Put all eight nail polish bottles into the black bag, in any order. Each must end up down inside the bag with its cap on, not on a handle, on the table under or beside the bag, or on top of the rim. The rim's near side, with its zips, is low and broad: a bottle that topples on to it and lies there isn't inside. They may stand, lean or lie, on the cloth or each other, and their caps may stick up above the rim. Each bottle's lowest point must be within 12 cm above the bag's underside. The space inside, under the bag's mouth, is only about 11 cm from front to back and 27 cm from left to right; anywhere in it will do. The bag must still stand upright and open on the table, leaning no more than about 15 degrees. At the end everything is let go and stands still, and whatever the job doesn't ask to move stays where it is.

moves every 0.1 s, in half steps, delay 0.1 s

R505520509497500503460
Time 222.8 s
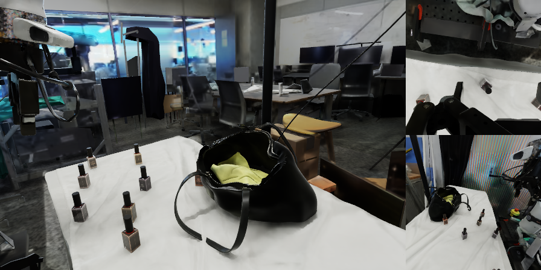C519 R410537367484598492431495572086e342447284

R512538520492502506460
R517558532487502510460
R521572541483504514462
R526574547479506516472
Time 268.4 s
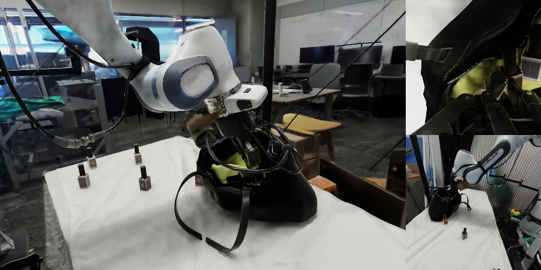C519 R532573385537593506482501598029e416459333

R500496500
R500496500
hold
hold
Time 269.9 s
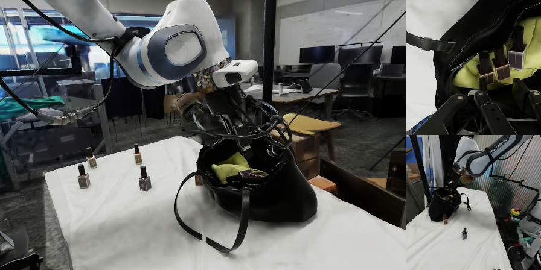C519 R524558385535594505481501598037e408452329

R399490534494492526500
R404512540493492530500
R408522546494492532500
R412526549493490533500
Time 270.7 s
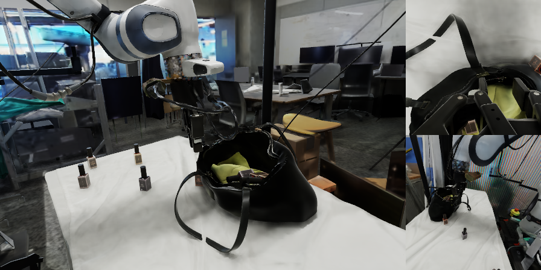C519 R496559393509600497474506596037e400448328

R431526565494488539500
R431526568494488539500
R431526568494488539500
R430526569494486539500
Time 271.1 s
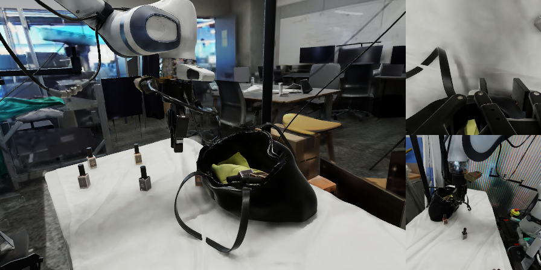C519 R481561399490599490467507594037e402451332

R428524571495488537500
R428524571495488537500
R426524571496488536500
R427528569498490534500
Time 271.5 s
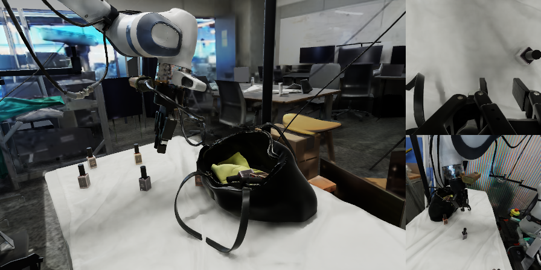C519 R468564404474595483462506592037e406454337

R431532568497490532500
R453528557500494526500
R464534550501494521500
R473536545500496518500
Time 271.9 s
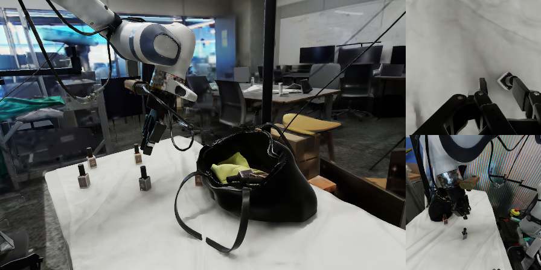C519 R458567409464591478457505590037e408458341

R476538542502498517500
R476536542503498515500
R484526538503498513500
R490524534504498511500
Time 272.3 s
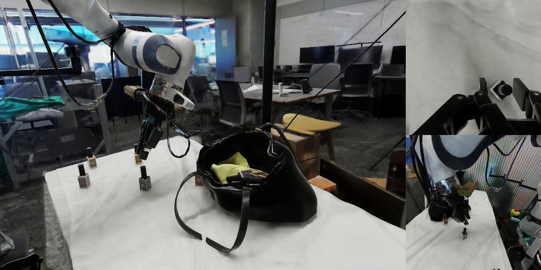C519 R453571412459588476455504589037e410461345

R494522532504500508500
R496524530505500507500
R496526530505500507500
R496528530506500505500
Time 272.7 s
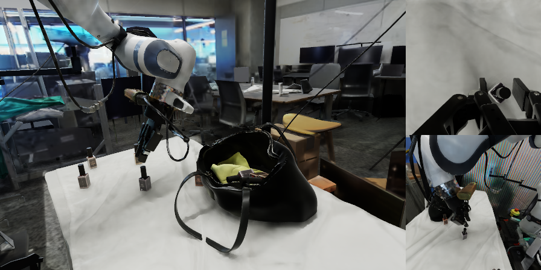C519 R452574413458587475455504589037e411463346

R497530532506500505500
R499528533507500504500
R500524531507502504500
R502518533507502504500
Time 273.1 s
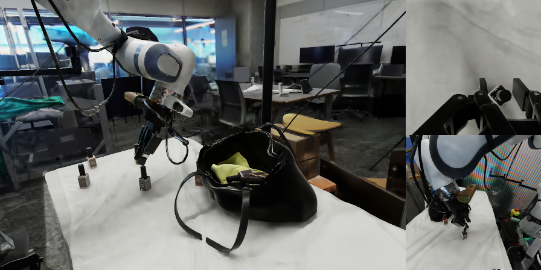C519 R451576413457586474455504589037e412464347

R501516530507502504500
R503514531507502504500
R503514531507502504500
R504512527507500504500
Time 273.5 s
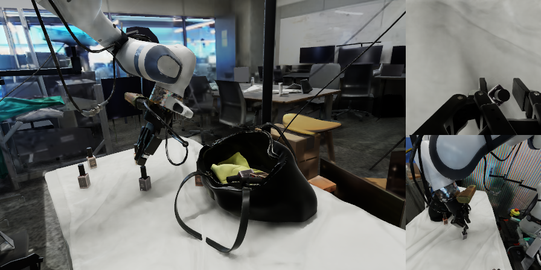C519 R451576414456586475455503589037e412464347

R503510518
R502506510
R503502503
hold
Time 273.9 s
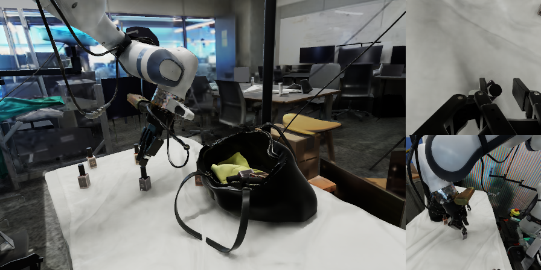C519 R451578417455586477455500589037e413466348

R501496498
R500496497
R498498496
R498498496
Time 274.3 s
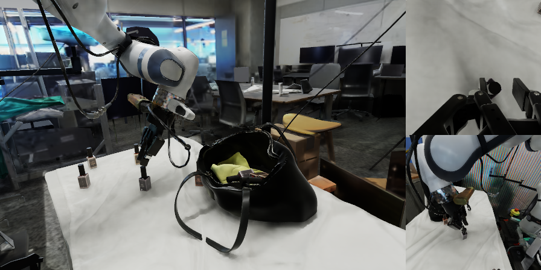C519 R452578417455587478455500589037e414466348

R498498496
R498498496
R498498496
R498498496
R495498496
R495498496
R495498496
R495498496
R498498496
R498498496
R498496496
R498510496
R498520499
R498528499
R503530503
R506532505
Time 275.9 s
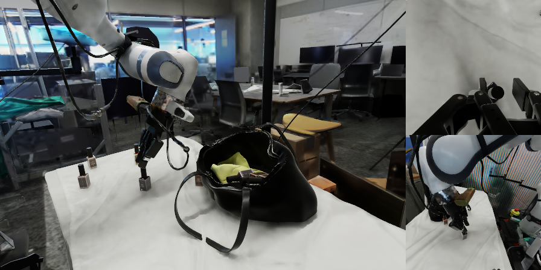C519 R451579416455586477455500589037e413466348

R508534509
R510536510
R508538512
R508534512
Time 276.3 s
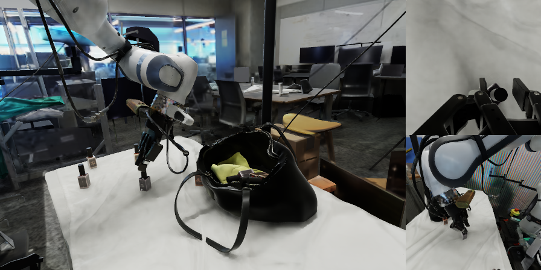C519 R451582415454586477455500589037e414466349

R508528512
R510522513
R510518513
R511516512
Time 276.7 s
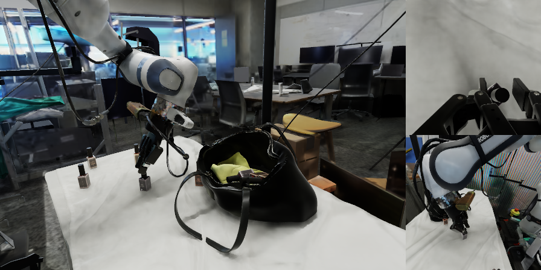C519 R450584415454586477455500589037e414467349

R510514510
R506510508
R505506507
R506502505
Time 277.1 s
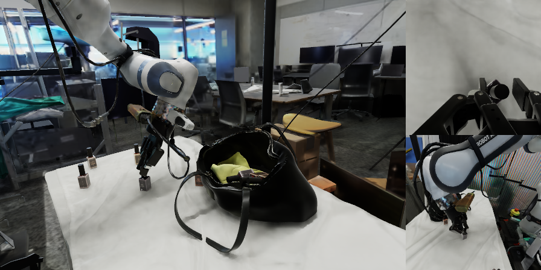C519 R451586416455586478455500589037e415468350

R505498504
R504498501
R501498498
hold
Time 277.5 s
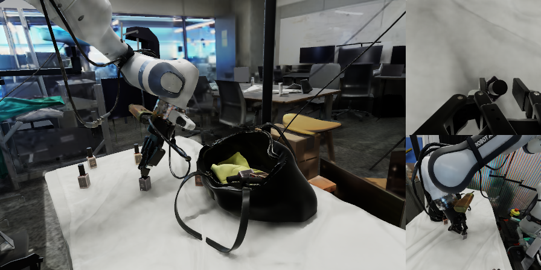C519 R452586417455587478455500589037e415469350

R498498496
R498498496
R498498496
R498498496
R498498496
R498498496
R498498496
hold
R500498497498500499463
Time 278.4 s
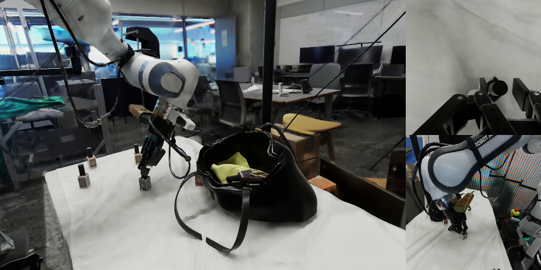C519 R452586417455587478455500589037e415469350

R501498498498500499463
R501500498498500499465
R501500498498500499475
R500500500498500499482
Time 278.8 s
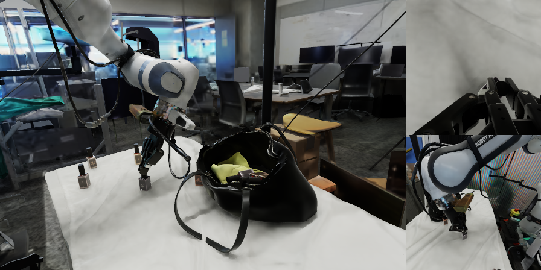C519 R452586417455586477455500589017e415469350

R500500500498500499482
R500500500498500499482
hold
hold
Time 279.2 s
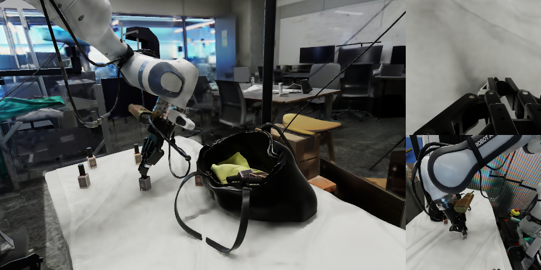C519 R452586417456587477454500589017e415469350

hold
hold
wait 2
R504474498
R509448495503500497490
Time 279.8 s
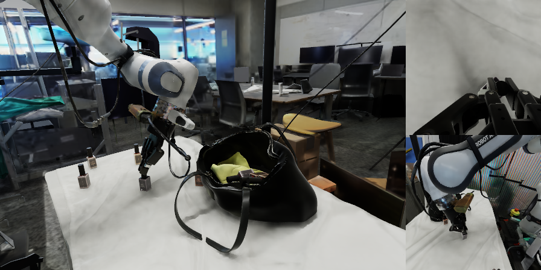C519 R452586416456587477455501589017e415468350

R531416481510496488490
R550390468518492478490
R564380451524488471490
R569382438531484466490
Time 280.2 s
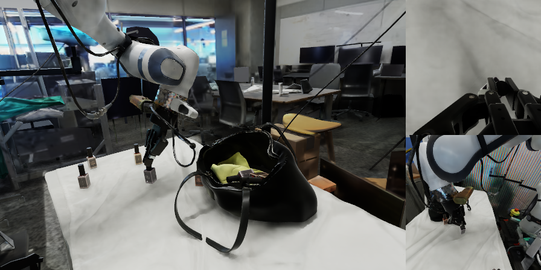C519 R458576416462590479454501589017e412464347

R569396432533482463490
R565410431533480463490
R558426434531480463490
R551440438529482465490
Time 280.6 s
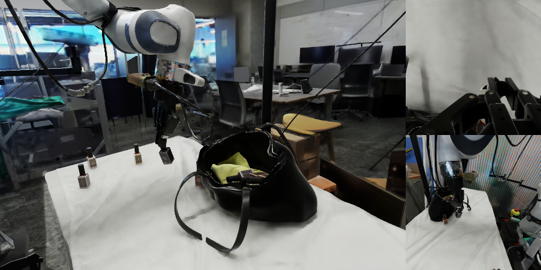C519 R471560409480597490448498585017e404453336

R551452441528482466490
R554460441527482465490
R558472439527482465490
R562480437527482465490
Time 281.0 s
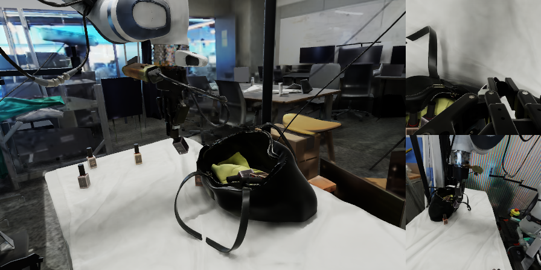C519 R481552402496600502441496581017e396447328

R562494437525482466490
R563504440527484468490
R562516447526484469490
R561526452524486471490
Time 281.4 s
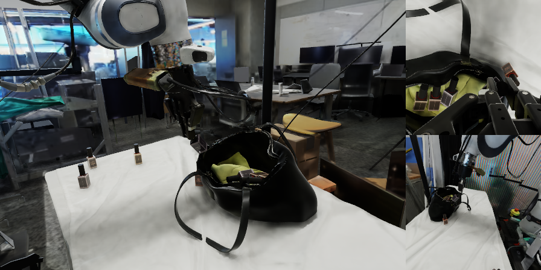C519 R491551395511599512436498577017e393444323

R565532463523486472490
R568534471523486472490
R574538492520488473490
R579544508519490474490
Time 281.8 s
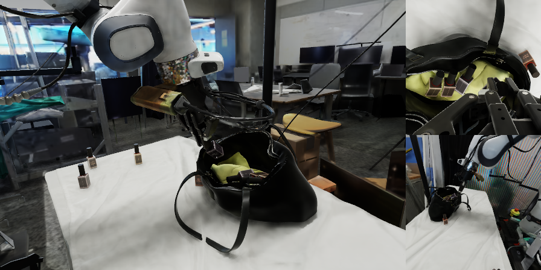C519 R502555389523594525431498572017e395445322

R578546528513492482490
R572546542509494486490
R562532538506496489490
R556528539506498492490
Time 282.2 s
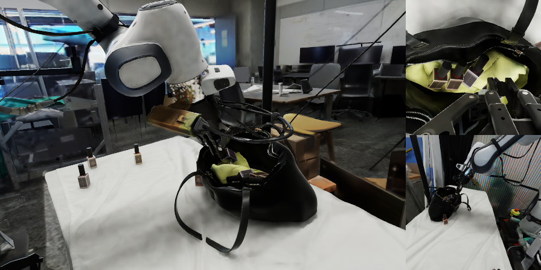C519 R510562392529591530428500570017e402448325

R551526532505498494490
R548524530504498495490
R545522527504498495490
R536514519504498495490
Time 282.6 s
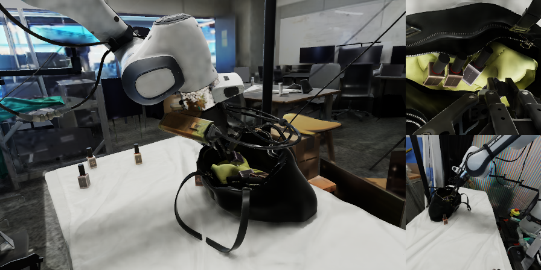C519 R516566396530590531428500569017e408452329

R530512517504498495490
R526510516504500495490
R524510515504500495490
R524512515502500494490
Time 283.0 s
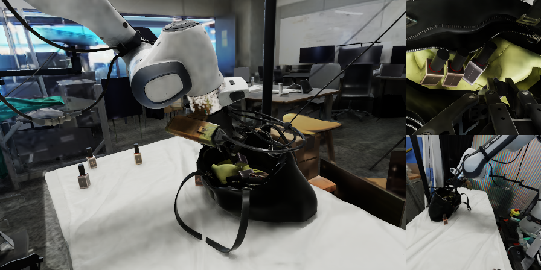C519 R518569398529590531428500569017e411454331

R524512515502500494490
R523514516502500494490
R521510512502500494490
R518506510502500494490
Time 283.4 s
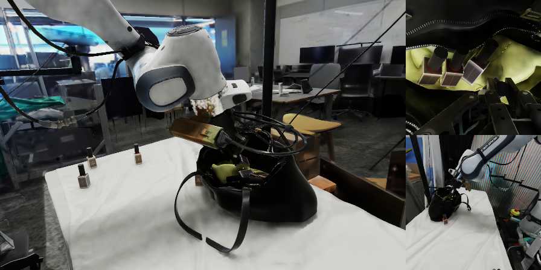C519 R520570400529590531428500569017e412456332

R516502506502500494490
R513498503502500494490
R512498502
R509500502
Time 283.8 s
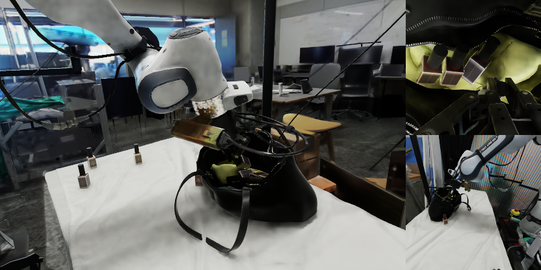C519 R521571400530590532428500569017e413457332

R506500502
hold
hold
hold
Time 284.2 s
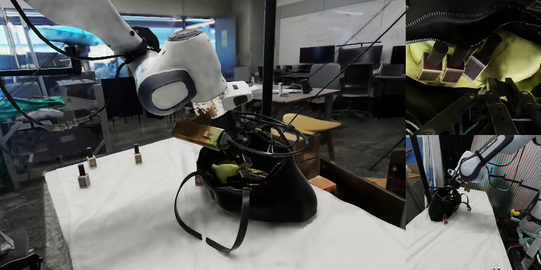C519 R521571401532589532428501569017e414457333

R501498496
hold
hold
hold
